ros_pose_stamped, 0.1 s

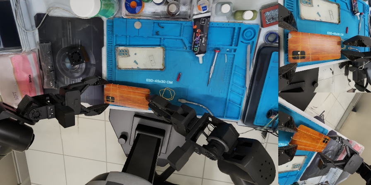R 258 -9 65, 2 83 -56, 81 32 50, 29. L 245 141 38, 6 -66 -75, -100 -9 0, 74. Camera 527 -64 733, -34 13 -93, 15 -97 -19
right_pose: {position: {x: 0.2575, y: -0.0089, z: 0.0653}, orientation: {x: -0.405, y: -0.786, z: -0.421, w: 0.204}}
right_gripper: {position: 0.0290}
left_pose: {position: {x: 0.2452, y: 0.1410, z: 0.0377}, orientation: {x: 0.689, y: -0.631, z: 0.264, w: 0.241}}
left_gripper: {position: 0.0736}

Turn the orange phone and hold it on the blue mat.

right_pose: {position: {x: 0.2568, y: -0.0034, z: 0.0656}, orientation: {x: -0.342, y: -0.802, z: -0.456, w: 0.181}}
right_gripper: {position: 0.0281}
left_pose: {position: {x: 0.2447, y: 0.1531, z: 0.0348}, orientation: {x: 0.687, y: -0.629, z: 0.270, w: 0.246}}
left_gripper: {position: 0.0327}
